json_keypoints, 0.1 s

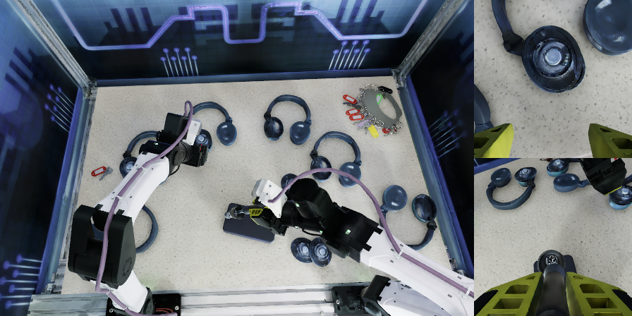R 220 -1 191, 31 75 -58, 90 -43 -7, 16. L 433 178 80, 45 -14 -88, -29 -96 1, 58. Camera 38 42 917, 40 0 -92, -4 -100 -1
{"right": {"points": [182.6, -90.9, 260.8, 204.0, 7.0, 192.4, 236.3, -8.5, 189.8]}, "left": {"points": [380.1, 195.2, 186.0, 422.1, 140.5, 80.3, 444.8, 215.5, 79.5]}}

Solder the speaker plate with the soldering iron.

{"right": {"points": [177.3, -104.3, 297.8, 203.5, -8.3, 229.9, 221.7, -16.5, 228.3]}, "left": {"points": [336.5, 208.2, 200.2, 382.1, 152.2, 96.4, 405.2, 228.2, 95.9]}}
